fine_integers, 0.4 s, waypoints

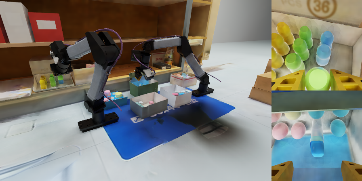R 207 15 126, 25 -1 -97, -2 100 -2, 53. L 325 536 211, 81 21 -54, 26 -97 1, 25. Camera -624 524 449, 81 -44 -39, -48 -88 0
20749,1507,12615,-310,28900,-201,5296,32485,53591,21105,-26360,-3584,-14374,2502

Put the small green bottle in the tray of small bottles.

21249,1859,10914,-291,28930,-164,5260,32731,53805,19696,-26391,-3568,-14352,2160
